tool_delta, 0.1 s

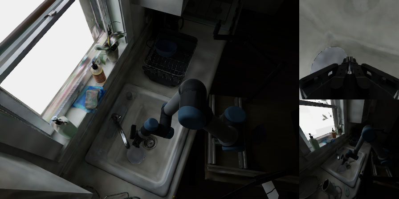R -133 1323 335, -44 88 -17, 3 21 98, 4. Camera 1249, -2 89 45, 100 2 0

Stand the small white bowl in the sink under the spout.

R489499544501500499497
